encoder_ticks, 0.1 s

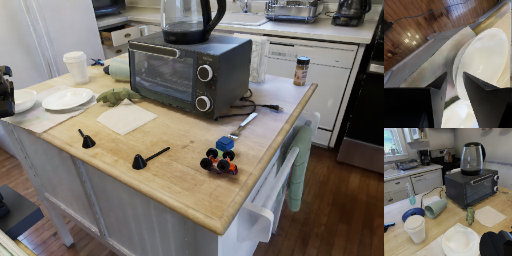R joints 54 105 66 -23 0 -90, 253 350 46, 27 39 -88, 51 72 47, 24. Camera -68 -550 405, 71 46 -53, 52 -85 -4
2665,3247,2804,1787,2045,1020,24

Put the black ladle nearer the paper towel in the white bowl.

2665,3229,2804,1768,2045,1020,24
